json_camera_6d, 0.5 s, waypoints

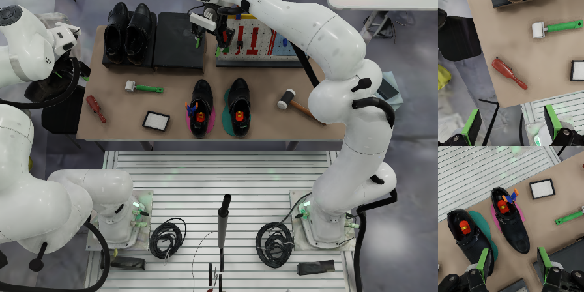R -38 -326 1069, -23 68 69, -90 -43 12, 62. L -497 -240 1091, 3 22 97, 99 16 -7, 81. Camera 1175, 0 -39 -92
{"right": {"position": [-0.038, -0.326, 1.069], "rotation": [-0.375, 0.594, -0.712, -0.897, -0.427, 0.116], "gripper": 0.062}, "left": {"position": [-0.497, -0.240, 1.091], "rotation": [0.169, -0.962, 0.213, 0.985, 0.158, -0.066], "gripper": 0.081}}

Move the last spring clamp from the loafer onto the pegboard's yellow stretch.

{"right": {"position": [-0.101, -0.175, 1.160], "rotation": [0.090, 0.611, -0.786, -0.994, 0.001, -0.113], "gripper": 0.062}, "left": {"position": [-0.497, -0.241, 1.091], "rotation": [0.168, -0.963, 0.213, 0.985, 0.157, -0.066], "gripper": 0.081}}
